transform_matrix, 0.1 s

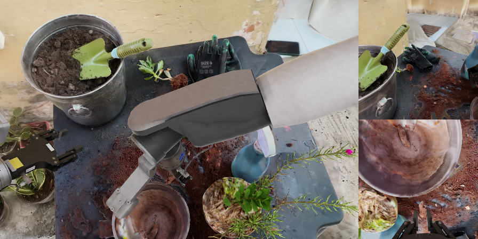R 338 -3 139, 4 -13 -99, 91 42 -2, 13. L 454 206 204, 41 -78 -48, -89 -46 0, 48. Camera 123 54 860, 43 -13 -89, -28 -96 0
right matrix: -0.423 0.905 0.038 0.338 0.896 0.424 -0.130 -0.003 -0.133 -0.021 -0.991 0.139; gripper: 0.013
left matrix: 0.219 -0.888 0.405 0.454 -0.423 -0.461 -0.780 0.206 0.879 -0.001 -0.477 0.204; gripper: 0.048

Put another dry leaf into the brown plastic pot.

right matrix: -0.465 0.885 0.027 0.296 0.882 0.465 -0.072 0.046 -0.076 -0.010 -0.997 0.142; gripper: 0.008
left matrix: 0.221 -0.887 0.405 0.454 -0.424 -0.461 -0.779 0.206 0.878 0.000 -0.478 0.204
